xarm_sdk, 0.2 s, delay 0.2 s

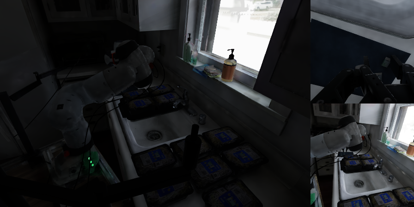R 467 427 87, 1 13 -99, -100 0 -1, 39. Camera -92 -675 673, 54 66 -53, 78 -63 0
arm.set_servo_cartesian([467.2, 427.3, 87.2, -179.5, 7.3, -89.8])
arm.set_gripper_position(379)

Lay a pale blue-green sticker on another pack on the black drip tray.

arm.set_servo_cartesian([448.9, 461.8, 62.0, -179.2, 7.0, -105.8])
arm.set_gripper_position(381)
